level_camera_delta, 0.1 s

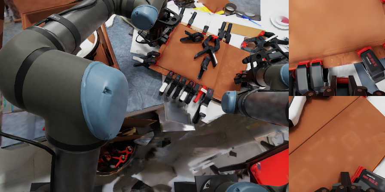R 450 728 431, -3 85 52, 92 -18 34, 0. L 71 678 580, 8 100 0, -60 5 -80, 21. Camera 768, 2 91 41, 100 -2 0

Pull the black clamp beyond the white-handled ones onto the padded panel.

R500503498499500500500 L500447501501499501479
